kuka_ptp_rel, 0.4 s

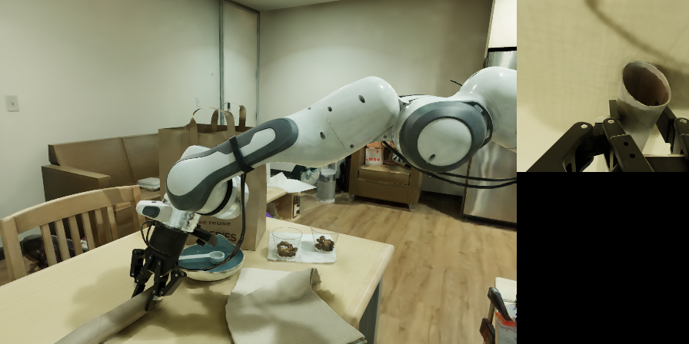R joints 23 65 -5 -58 37 136 -97, 767 355 29, 14 43 -89, -98 -6 -18, 38. Camera 218 751 453, 54 -81 -22, -83 -55 1

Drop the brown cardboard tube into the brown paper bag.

PTP_REL {A1 -0.28, A2 0.17, A3 0.28, A4 0.53, A5 -0.50, A6 -0.46, A7 0.43}
GRIP(30.2)
